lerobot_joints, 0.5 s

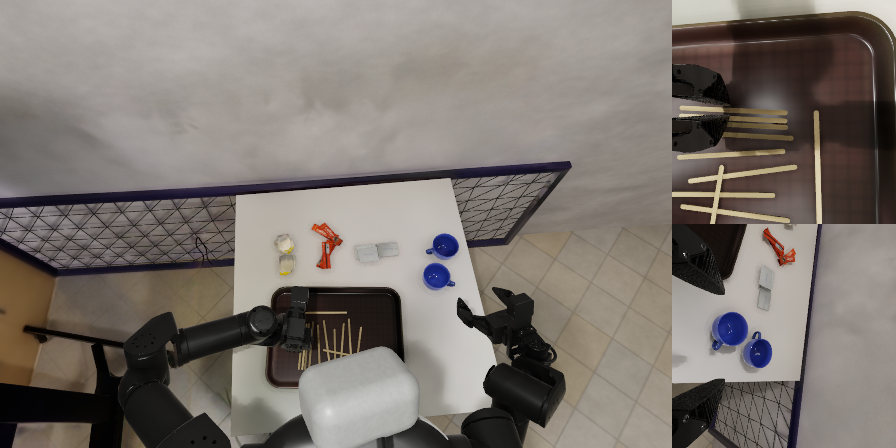R joints 18 -7 -29 -152 19 71 60, 377 -351 245, 79 19 -59, 24 -97 1, 92. L joints -60 46 -97 -108 136 24 68, 292 132 20, 0 1 -100, -12 -99 -1, 9. Camera 73 20 1316, 44 -1 -90, -4 -100 -1
{"right_j1.pos": 17.7, "right_j2.pos": -7.2, "right_j3.pos": -28.9, "right_j4.pos": -152.4, "right_j5.pos": 18.7, "right_j6.pos": 70.7, "right_j7.pos": 60.2, "right_grip.pos": 100, "left_j1.pos": -59.9, "left_j2.pos": 46.1, "left_j3.pos": -96.6, "left_j4.pos": -107.6, "left_j5.pos": 136.3, "left_j6.pos": 23.9, "left_j7.pos": 67.5, "left_grip.pos": 10}

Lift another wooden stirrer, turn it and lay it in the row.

{"right_j1.pos": 17.7, "right_j2.pos": -7.2, "right_j3.pos": -28.9, "right_j4.pos": -152.4, "right_j5.pos": 18.7, "right_j6.pos": 70.7, "right_j7.pos": 60.2, "right_grip.pos": 100, "left_j1.pos": -59.5, "left_j2.pos": 46.9, "left_j3.pos": -95.3, "left_j4.pos": -110.7, "left_j5.pos": 138.5, "left_j6.pos": 18.9, "left_j7.pos": 70.5, "left_grip.pos": 9}
